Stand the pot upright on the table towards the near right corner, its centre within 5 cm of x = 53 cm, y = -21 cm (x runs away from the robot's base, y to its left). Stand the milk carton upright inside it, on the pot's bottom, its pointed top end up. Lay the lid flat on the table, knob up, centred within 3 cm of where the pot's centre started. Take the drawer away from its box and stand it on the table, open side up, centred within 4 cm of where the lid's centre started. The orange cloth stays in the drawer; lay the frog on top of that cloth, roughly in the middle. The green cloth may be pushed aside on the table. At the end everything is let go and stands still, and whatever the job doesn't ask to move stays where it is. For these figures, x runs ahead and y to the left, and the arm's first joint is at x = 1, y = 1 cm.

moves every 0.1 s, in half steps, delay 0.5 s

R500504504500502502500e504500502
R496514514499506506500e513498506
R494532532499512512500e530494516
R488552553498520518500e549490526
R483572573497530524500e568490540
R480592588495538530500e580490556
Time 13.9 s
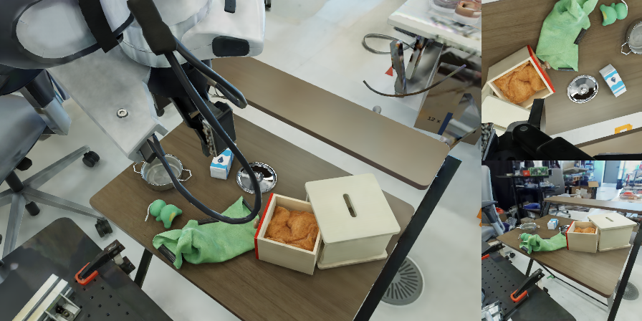C549 R477596344499597524431482570089e384523254

R473612597490544533500e588492575
R466628603484550532500e590496593
R462640604478556532500e586502613
R456648602473560527500e576508628
R453652595467564522500e562518642
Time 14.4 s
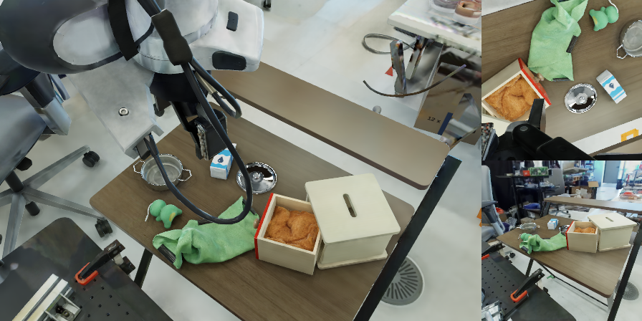C549 R474604351493597523440477577089e389522257

R454656585462566516500e545526650
R453654575461568510500e528534654
R456652565461566504500e510542654
R461644558462566496500e488548654
R468636549463564486500e467554647
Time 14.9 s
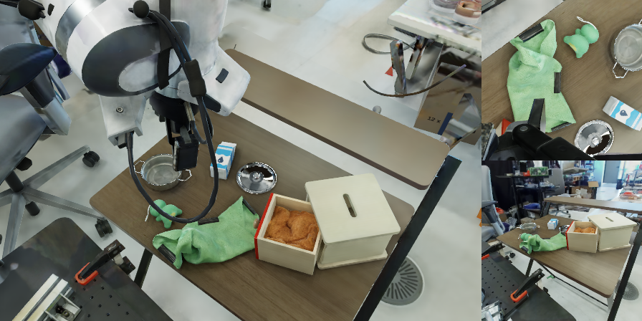C549 R463632369479597515477480595089e403522276

R479620540466558480500e454556636
R488602531471552476500e448556617
R499582526476546477500e448552597
R505564523482538478500e451546579
R508546519488530480500e459538560
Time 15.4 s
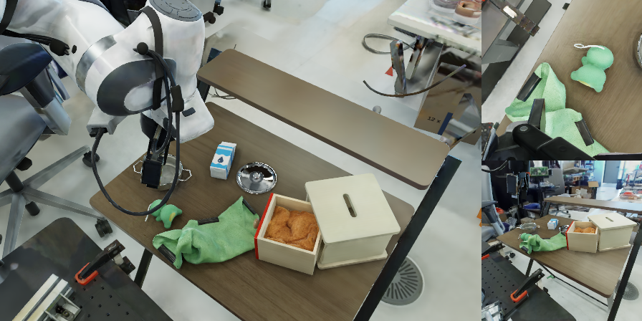C549 R451661379479598500516504599089e405528299

R510528515494522485500e469528541
R511512513497516492500e481516524
R509500511498510496500
R509494509500506498500
R507494509
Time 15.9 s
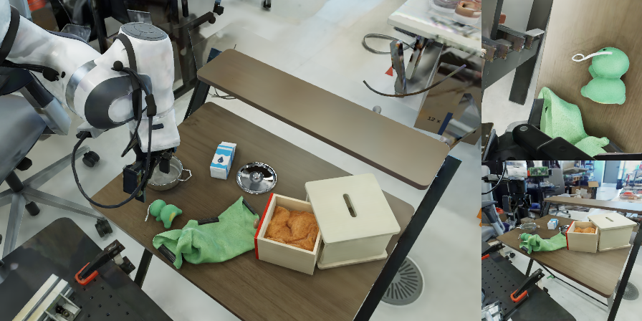C549 R448678382490599489542515589089e398536316

R503494508
R499496506
R498498504
hold
hold
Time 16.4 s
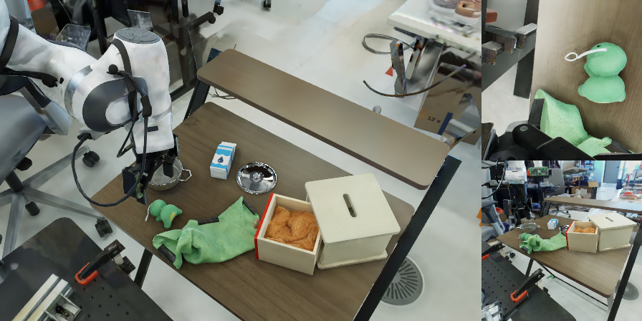C549 R449680382493599487547514587089e395538320

hold
hold
hold
hold
hold
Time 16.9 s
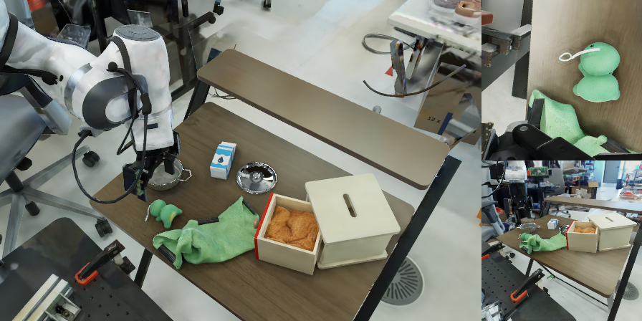C549 R449679383494599488548513587089e395538320

R505524507504504500494
R511548513508508499494
R515578510506506497486
R519600506504504496491
R518598500502500496490
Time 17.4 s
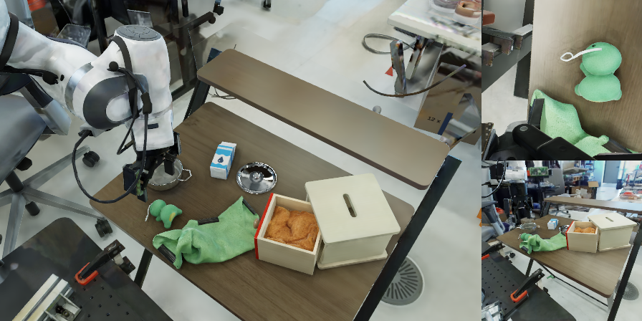C549 R449679383493599488548514586089e395539321

R518588500
R512570497500494498500
R505556495498490502500
R504534498500490502500
R506518503502492500500
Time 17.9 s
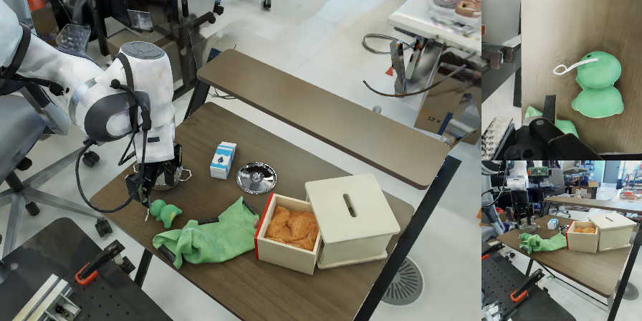C549 R449688384492599490554513583073e395543326

R507508507504494500500
R505502507504496500500
R505502505504496500500
R505504505504496500500
R506504503
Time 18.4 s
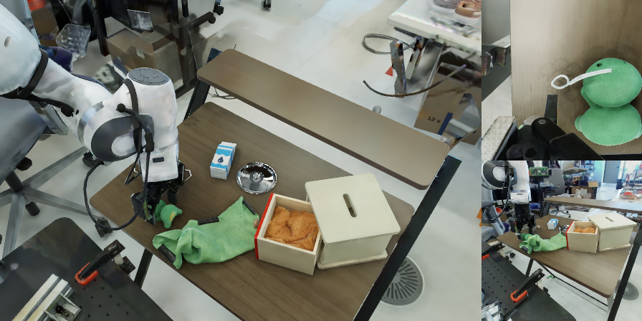C549 R449700382493599486552516584071e395550333

R504502502
hold
hold
hold
hold
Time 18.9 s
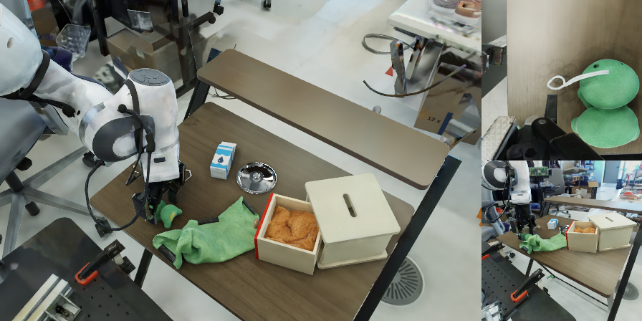C549 R450701382493599487551515585071e396551333

hold
hold
hold
hold
hold
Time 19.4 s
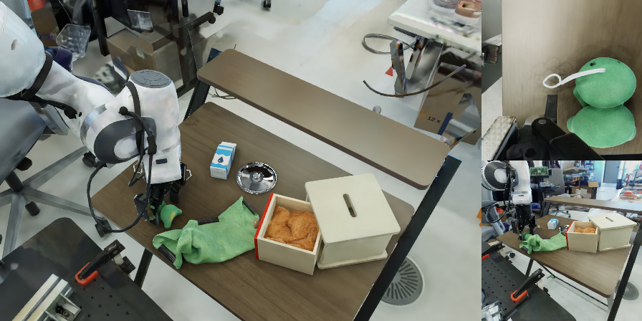C549 R450701383493599488551514585071e397551333

R498496498500500502460
R498496498500500502460
R498496498500500502460
R498496498500500502460
R498498498500500502460
R498498496500500502463
R498500496500500502468
R498500496500500500468
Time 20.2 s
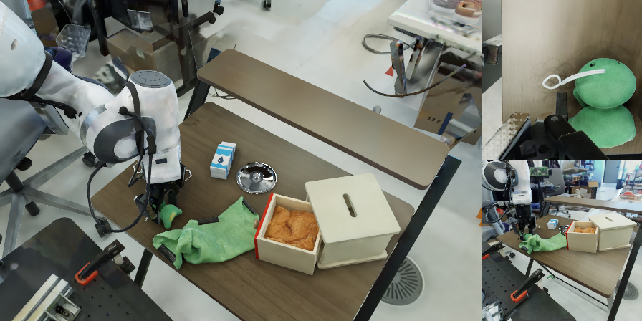C549 R450701383493599488551514585047e397551333

R498500496500500500469
R496500498
hold
hold
hold
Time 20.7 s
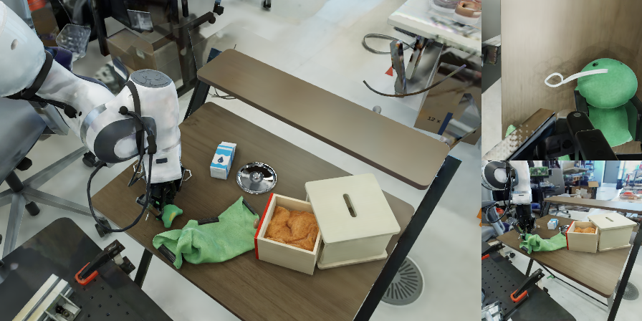C549 R450701383493599488551514585032e397551333

R492476501496498502490
R486452502494494503490
R490412513492494501490
R501382522494496499490
R528378517
R552386506496500496490
R593412483496498496490
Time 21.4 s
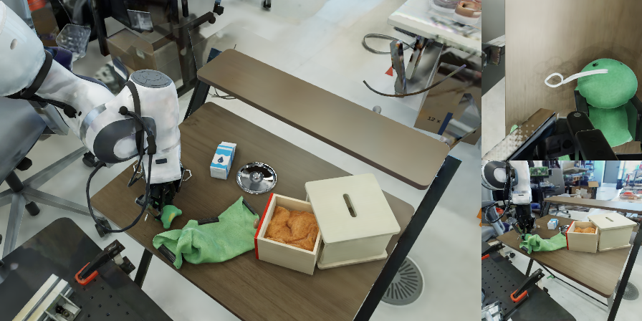C549 R449700382492599488550515585032e397550332

R623434466496496496490
R644450454496494496490
R657456450498492496490
R663456451498490496490
R662456455498488496490
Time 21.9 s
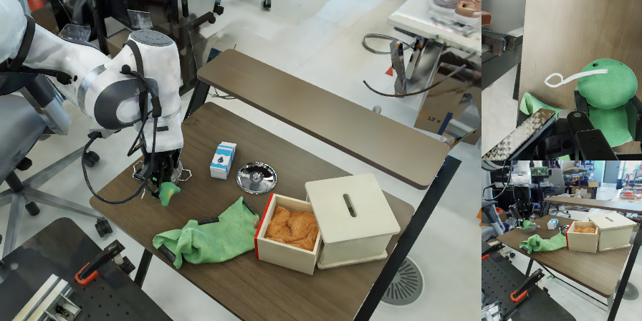C549 R454679384491599487546516587032e398542324

R660458456496488496490
R662462458495486495490
R660476456493486495490
R658490456491486493490
R642520460491488493490
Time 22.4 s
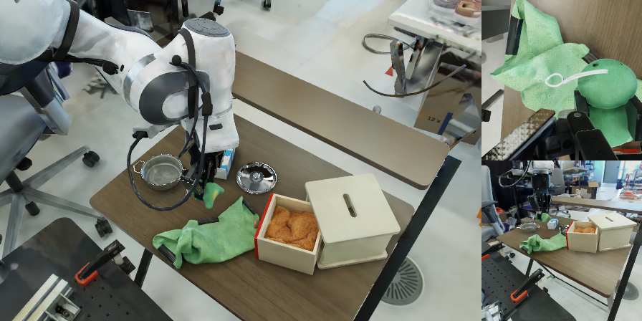C549 R481670374491599489544513589032e407540320

R627546468489488495490
R588572486490492497490
R560590503490494497490
R537584512492496497490
R528574519493496495490
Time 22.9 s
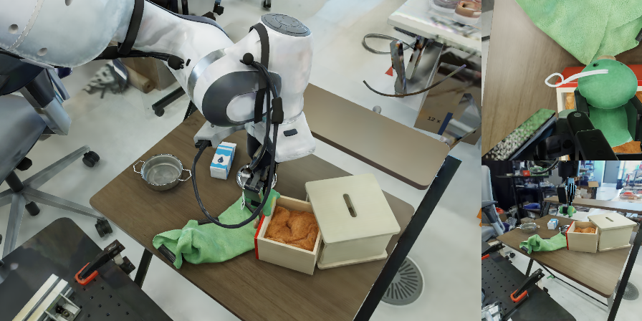C549 R505663365493599492538510592032e417542319

R526560519495496495490
R526550517497496494490
R526536515497498494490
R525526511497498494490
R525520513
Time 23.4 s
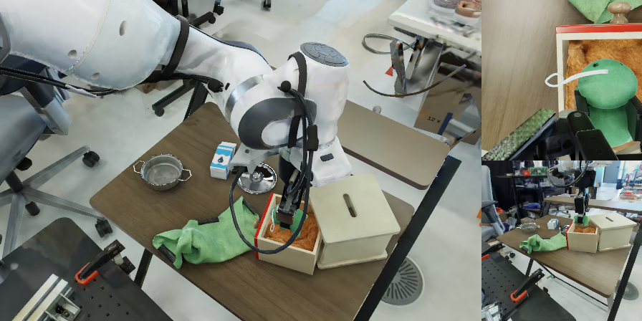C549 R516674360492599488535513593031e425550324

R525516513
R523516513
R523518511
R519518508
R513514506
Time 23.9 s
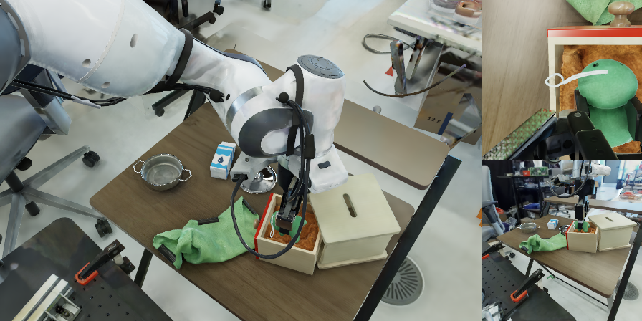C549 R516678360493599488534514593031e426553326

R507508505
R504502502
R500496502
R498494500
R498494500
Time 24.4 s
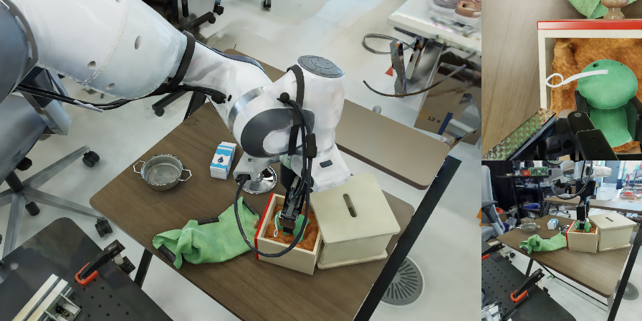C549 R519680361495599487534514593031e426555327

R496496498
R496496498
R494496499
R494496499
R494496499
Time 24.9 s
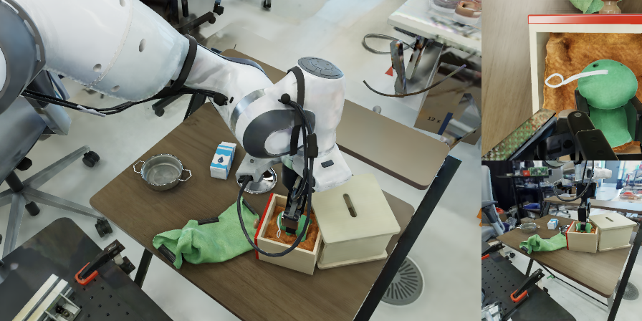C549 R520681362496599486534514593031e427557328

R494496499
R494496499502500502526
R494496499502500502526
R494496499502500502526
R494498497500500502517
R494500497500500502508
R495502495
R494502497
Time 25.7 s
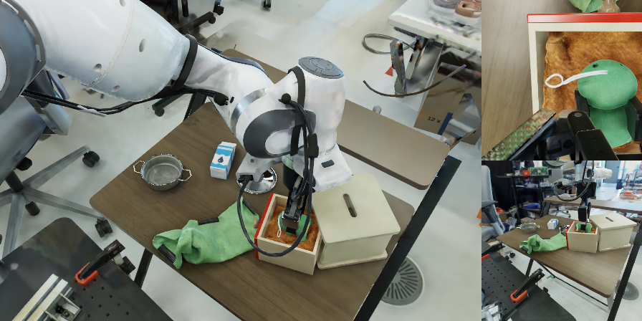C549 R520681362496599486534514593039e427557328

hold
hold
hold
hold
hold
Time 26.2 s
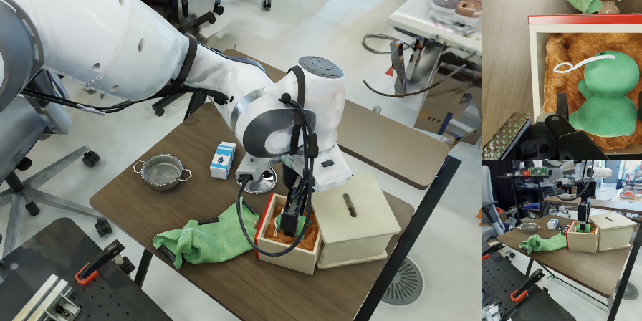C549 R519680362495599487534514593057e427556328

R495474493498498502500
R487448488494496503500
R477428507498496496500
R470418529503496488500
R424438551505498489494
R384466565507500491495
R355498570507502493492
R345518567507504493500
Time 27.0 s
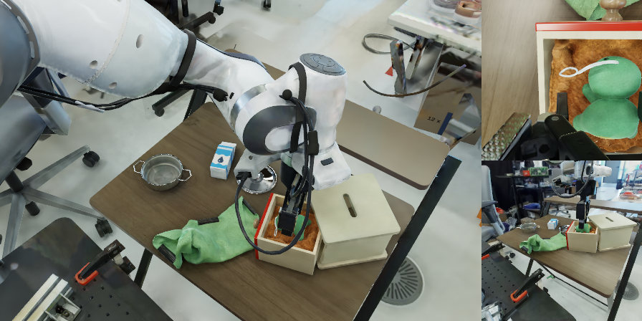C549 R518678362494599487534515593057e426554327

R346528561505504493493
R350530559507502493500
R354530558507502493495
R356528558507502493500
R358526558507502493494
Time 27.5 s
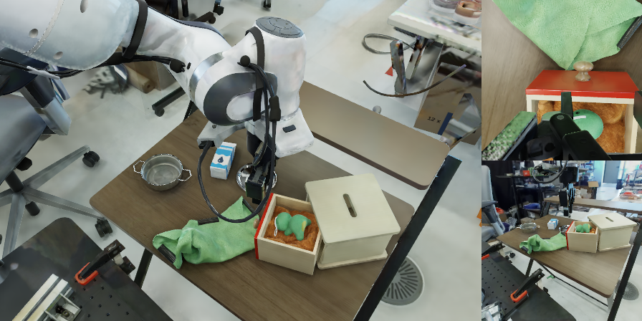C549 R501669374495600492533509594049e415545323

R362526560507502493500
R377524556509502493495
R393522554509502493500
R420518543509502495500
R444512534507504495500
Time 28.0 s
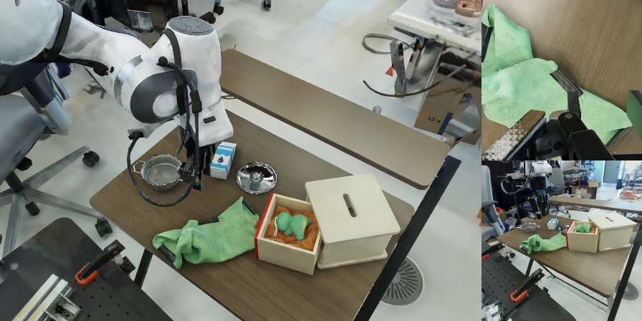C549 R470675387497600494533506594041e403541322

R471508523505504495500
R488506517505504495500
R501506512505504495500
R507504509503504494500
R509504505503504494500
